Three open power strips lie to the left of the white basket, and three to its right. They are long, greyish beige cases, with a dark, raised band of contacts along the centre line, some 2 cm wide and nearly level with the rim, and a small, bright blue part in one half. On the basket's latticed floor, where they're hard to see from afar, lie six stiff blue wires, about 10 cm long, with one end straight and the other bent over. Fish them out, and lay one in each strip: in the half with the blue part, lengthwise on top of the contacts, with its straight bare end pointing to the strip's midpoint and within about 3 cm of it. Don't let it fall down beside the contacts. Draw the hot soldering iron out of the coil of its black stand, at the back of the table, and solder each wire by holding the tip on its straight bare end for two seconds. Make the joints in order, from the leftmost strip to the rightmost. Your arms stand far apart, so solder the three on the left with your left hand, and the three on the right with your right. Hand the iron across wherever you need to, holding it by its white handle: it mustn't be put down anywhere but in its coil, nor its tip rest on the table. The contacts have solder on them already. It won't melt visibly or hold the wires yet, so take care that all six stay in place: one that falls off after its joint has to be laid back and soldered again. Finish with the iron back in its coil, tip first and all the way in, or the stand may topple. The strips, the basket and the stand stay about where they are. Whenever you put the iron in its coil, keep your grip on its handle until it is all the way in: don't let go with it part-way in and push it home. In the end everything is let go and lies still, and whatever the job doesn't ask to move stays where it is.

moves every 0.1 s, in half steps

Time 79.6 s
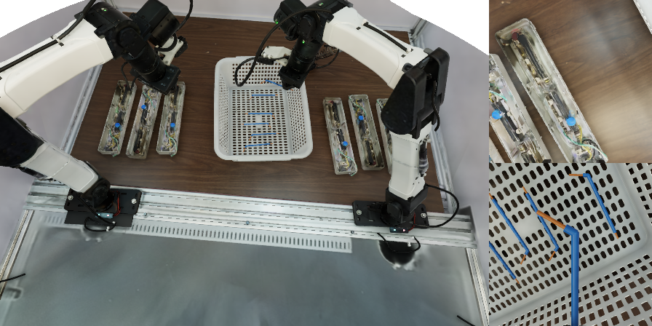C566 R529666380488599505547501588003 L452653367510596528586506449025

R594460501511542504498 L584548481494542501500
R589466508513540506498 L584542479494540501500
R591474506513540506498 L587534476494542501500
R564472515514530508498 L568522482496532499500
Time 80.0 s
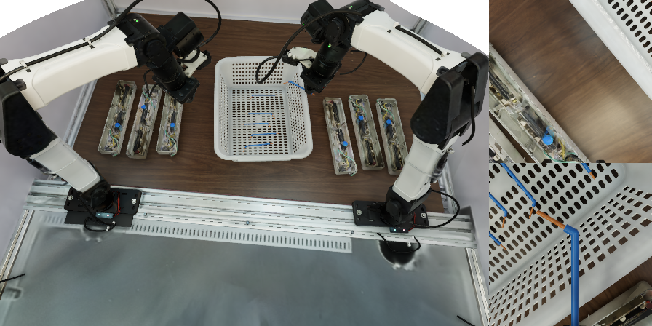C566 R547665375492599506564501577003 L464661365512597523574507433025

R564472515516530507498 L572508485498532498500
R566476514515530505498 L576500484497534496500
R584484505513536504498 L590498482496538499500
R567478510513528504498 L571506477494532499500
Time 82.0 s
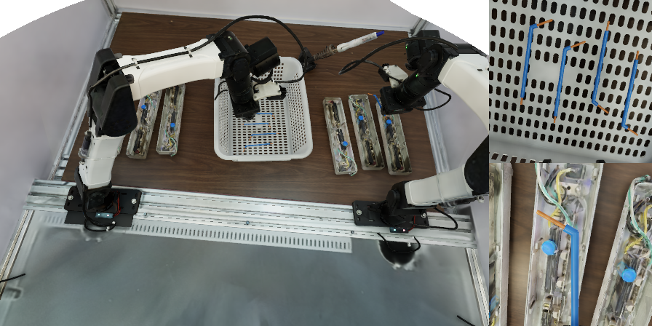C566 R602672363499599512599499515003 L504675360517598507518504402025

R561496509512520498498 L532536476493526497500
R553494513512516498498 L528522477495520497500
R557498510510516498498 L524518477495518497500
R554496508510514498498 L522518476493516497500
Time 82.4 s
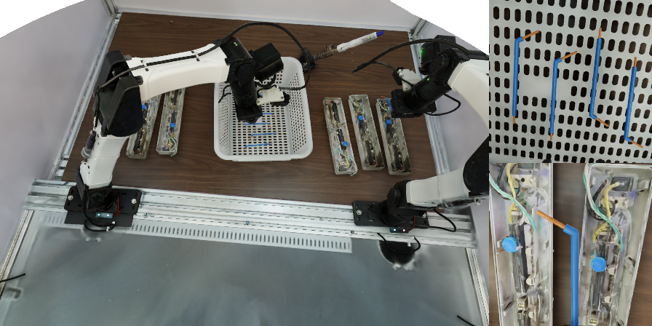C566 R610674362500599513600499504003 L507678360518598506511504401025

R545492512512510498498 L522518476493514497500
R531490515512506498498 L520514478493512497500
R527490513512504498498 L516510479494510499500
R525490516510502498498 L516508477494510499500
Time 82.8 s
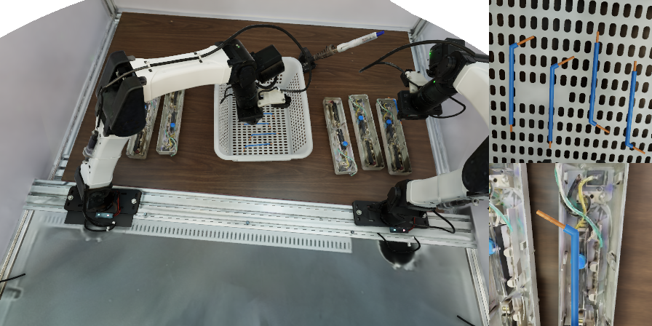C566 R614675361501599513600499499003 L508680360518598505509504401025

R529490513509504496498 L514506477494510499500
R529490513510504498498 L512506475494508499500
R529490513510504498498 L510506476494508499500
R525490514510502498498 L508506478494506499500
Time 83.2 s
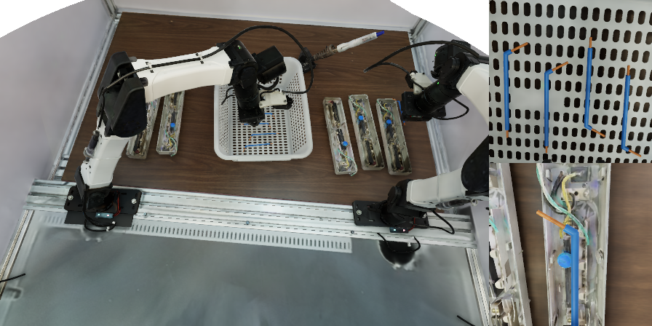C566 R617675361502599513600499495003 L509680359519598504507503400025

R519488515509500496498 L503504485496506499500
R513488516509498496498 L501502492
R511488516510498498498
R511486516510498498498 L496502501
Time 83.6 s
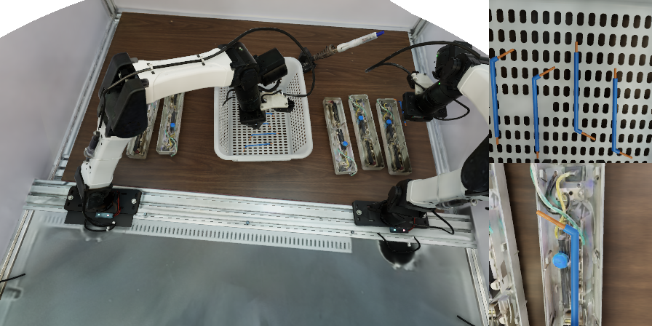C566 R617676361502599513600499494003 L510680357520598502505501400025

R511486516510498498498 L496502501
R509486515508498499498 L496502501
R506488513506498499498 L496502501
R504490511 L496502501
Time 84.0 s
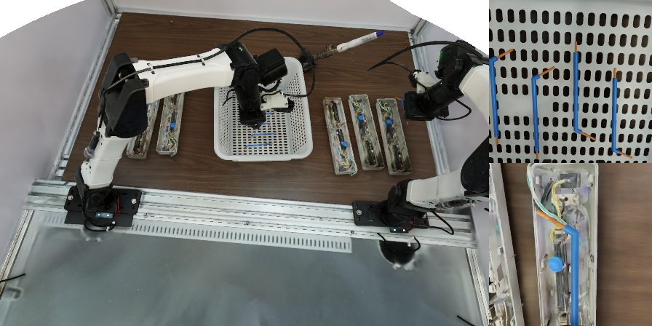C566 R619675361503599516600498495003 L510680357519598502505501400025

R504490509 L496502501
R502492510
R501492508
R501494506 L501496504
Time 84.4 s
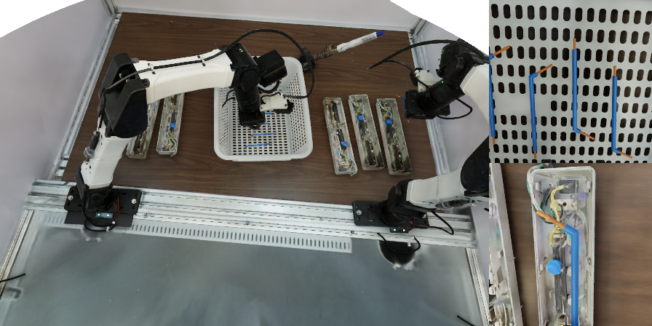C566 R619674362503598517600498495003 L509681357519598501505501400025

L501496504
L500496502
L500496502
L500496502
hold
R498504498
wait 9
R500522498 L506514499
R498540498500498500498 L512534498
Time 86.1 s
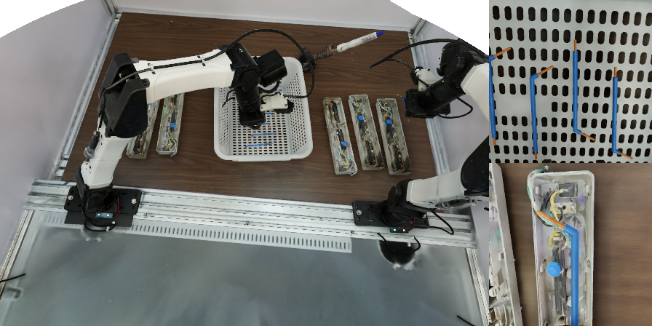C566 R619674363503598518600497495003 L510681357519598502505501400025

R498556498 L516550499
R495564497 L516560499
R498556502 L516564497
R497546507 L513566496
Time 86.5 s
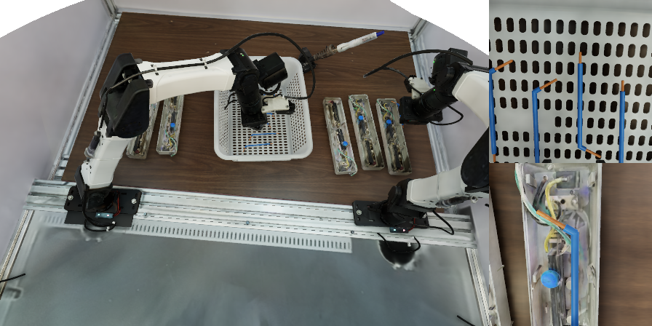C566 R619682362503599516600498495003 L512684358522598503505502400025

R497538507 L511566492497498507500
R496532503 L509560492497498507500
R496526499 L505550493497498507500
R495524497 L503546493497496507500
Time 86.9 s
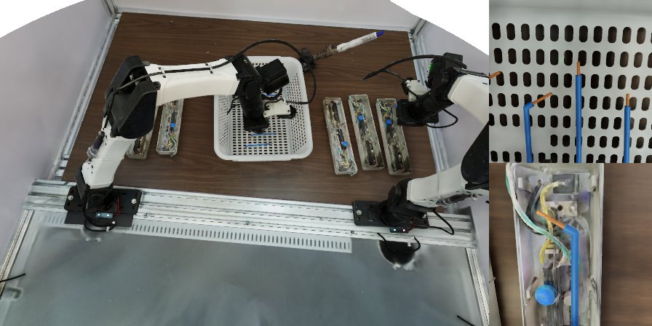C566 R619685363503598518600497495003 L513688357522598503504502400025

R495526497 L499548494497496507500
R495528495 L499550494497496507500
R495526493 L497552492497498507500
R493524493 L497550492497498507500
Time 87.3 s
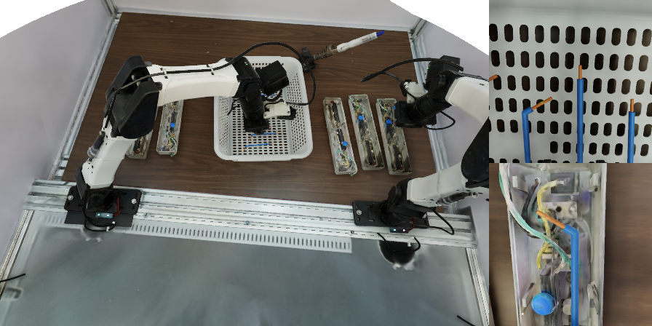C566 R620687364504598518600497495003 L513690357522598503504502400025

R493518493 L497544492497498507500
R495516493 L497538494497498507500
R493514493 L497536492497498507500
R492512491 L497536492497498507500
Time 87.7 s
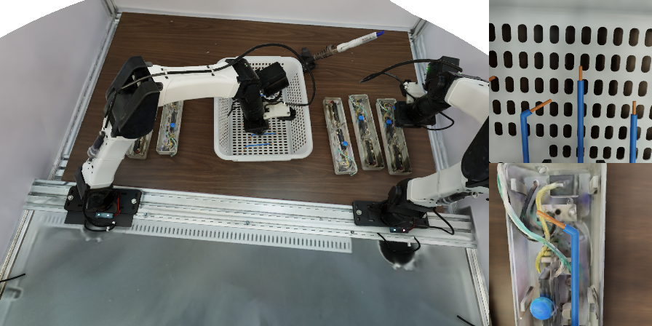C566 R620688364504598519600497495003 L513691358522597503504502400025

R492512491 L497536492497498507500
R492512491 L497534492497498507500
R494510491 L497522494497498507500
R497506494 L498508498
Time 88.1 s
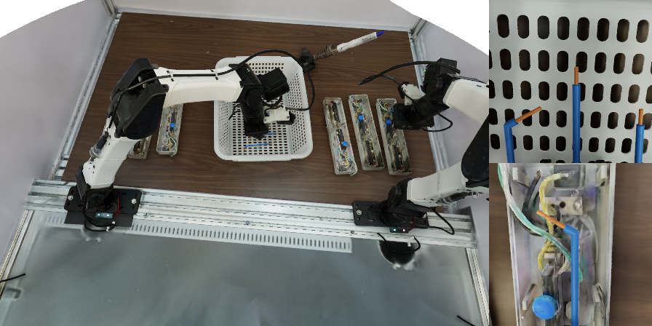C566 R619689363503598518600497496003 L513695357520598502504502400025

hold
hold
hold
hold
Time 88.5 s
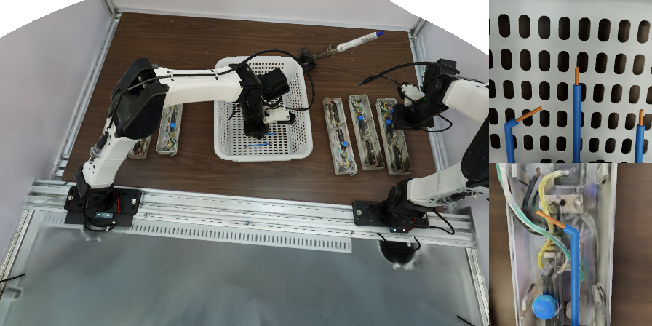C566 R619690363503598518600497496003 L513695357519598502505501400025

hold
hold
hold
hold
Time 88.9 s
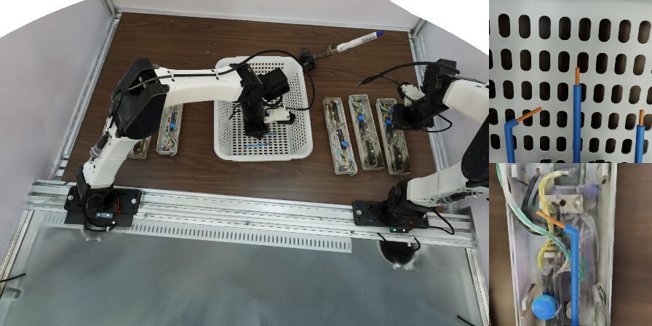C566 R619690363503598518600497496003 L513695357519598502505501400025

R500500500500498500514 L500502500500500500476
R500500500500498500512 L500502500500500500476
R500500500500498500510 L499502496498500500487
L497504496
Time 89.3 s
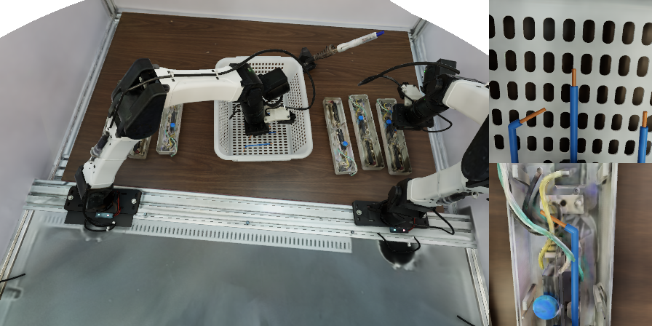C566 R619690363503598518600498496014 L513695357519598503505502400003

L497502496
L497502496
R500488500 L497482496
R500476500 L497462496
R487450504500494498500 L481418497498488500498
R476422511502488498500 L469376498500476498498
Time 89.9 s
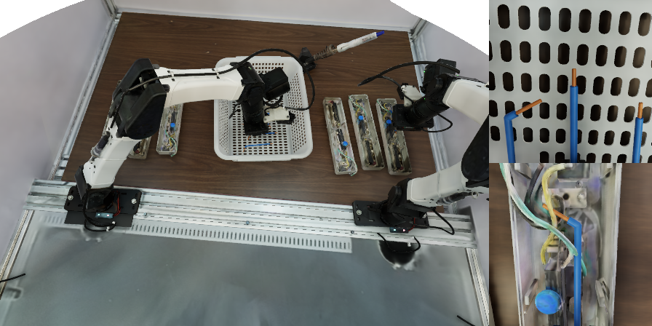C566 R618688362502599516600498497014 L511694356515599501507500400003

R456414526503478495500 L462356501501468496498
R465430523505484495500 L473362507506474491498
R458450516501480496500 L474354511510474486498
R453460511499480496500 L470358512510472488498
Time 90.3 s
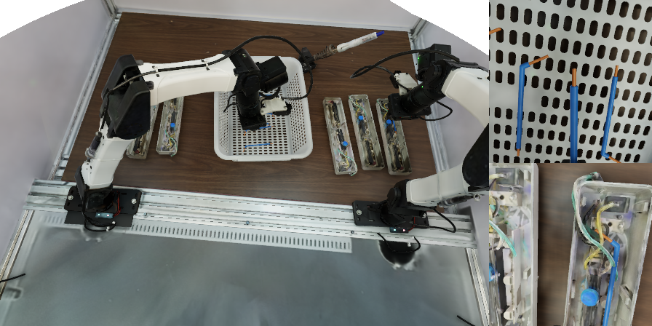C566 R610681366501598518600498508014 L508682354515599501518498402003

R460460513501482496500 L470380512508474490498
R450454525503478495500 L456380514511470492498
R448454528503476493500 L440380517513466492498
R437452532501470494500 L424376518513460492498
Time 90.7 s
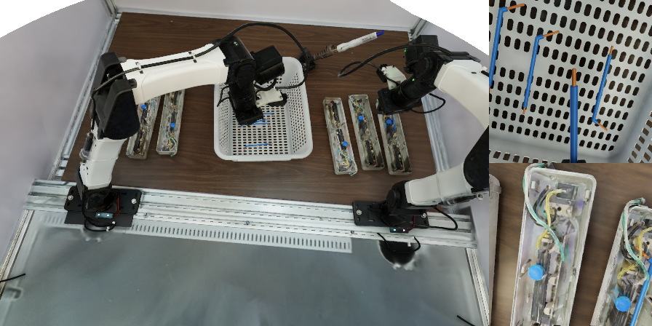C566 R602677368499598518598498519014 L504674354514599502528498404003

R433454533501468492506 L404394520511458492498
R438456530500470490506 L391418518511458494498
R440458527500470490500 L385444515509460496498
R461466519500478490500 L415454515509468494498
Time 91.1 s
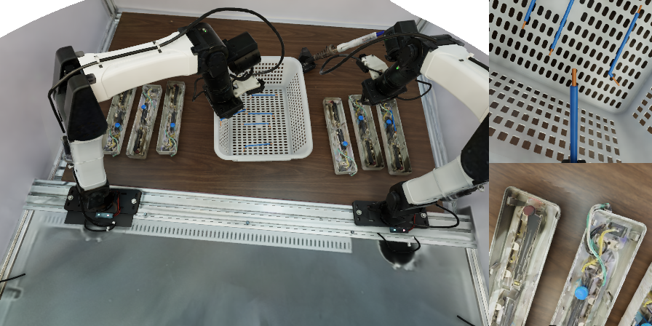C566 R588671374496598519593497537019 L489665354512599505546499411003

R461464521500476490500 L422456518513470492498
R459464522500474490500 L423458522514468489498
R446458528502470489500 L406462519515466491498
R457464522502476491500 L427456523516472489498
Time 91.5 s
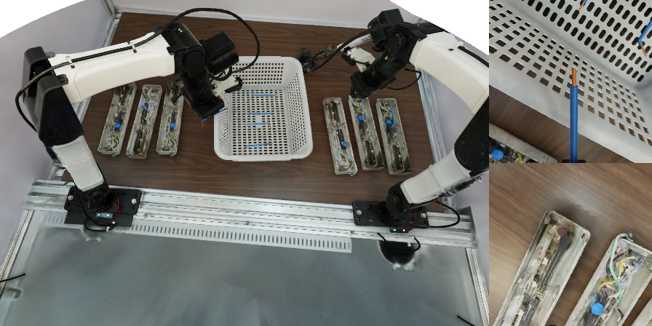C566 R579667377495598519587495549019 L476665353509599506558500419003

R457466520502476489500 L431458525516472487498
R457468522502474489500 L427466523516470489498
R444464528502468489500 L410478520515466491498
R456470524502474491500 L426472520515472491498
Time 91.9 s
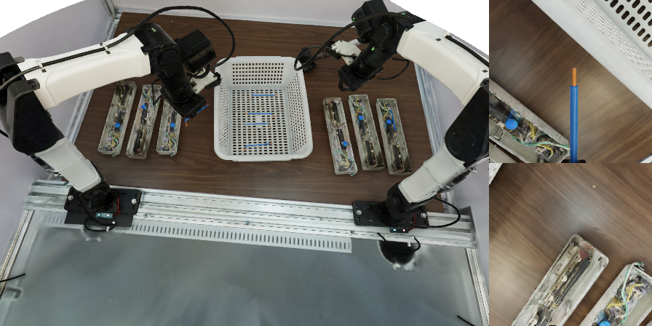C566 R570663380494598518579494560019 L464665354508599507568500427003

R455474522502474489500 L429472521517472491498
R453476521502474489500 L427478522517472491498
R440472527504468491500 L410490518515468493498
R453478523504474491500 L426486520517472493498
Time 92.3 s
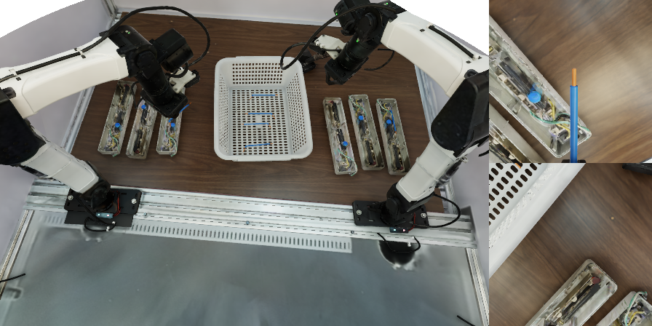C566 R560661384493598518570492571019 L453665354507599509578500437003

R455482522504474491500 L428484519517472493498
R453484523504474491500 L426490520517472495498
R438482530506468491500 L410498520515468495498
R450486525505474493500 L426494520515474495498
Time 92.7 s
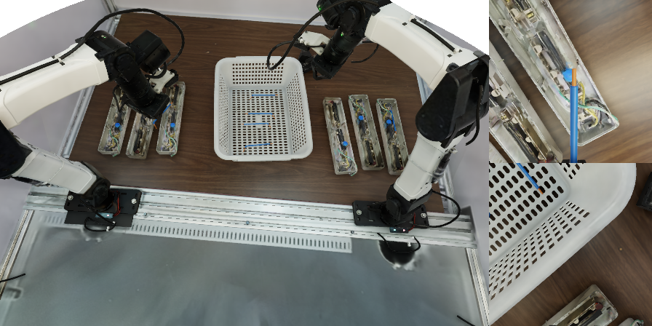C566 R552661387492598518562491578019 L443667354506599510585500447003

R451488523504472491500 L428492519517476495498
R451488523504472491500 L428496517518476497498
R438484530507468493500 L411502516516472497498
R449488522505474493500 L430496515516478499498
